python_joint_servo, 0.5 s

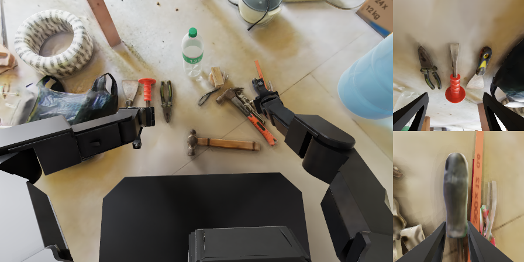R joints -39 18 83 -26 -58 -10 12, 526 -297 23, 57 -11 -81, 28 -91 31, 28. L joints 48 -38 -94 90 -85 -53 21, 417 217 147, 35 2 -94, 0 100 2, 71. Camera 156 42 951, 24 -4 -97, -4 -100 3
right.servo_j([-0.682, 0.310, 1.451, -0.451, -1.011, -0.167, 0.212])
right.gripper.move(0.028)
left.servo_j([0.837, -0.656, -1.641, 1.571, -1.484, -0.931, 0.372])
left.gripper.move(0.071)

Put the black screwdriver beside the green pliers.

right.servo_j([-0.694, 0.403, 1.440, -0.728, -1.013, -0.327, 0.344])
right.gripper.move(0.000)
left.gripper.move(0.072)
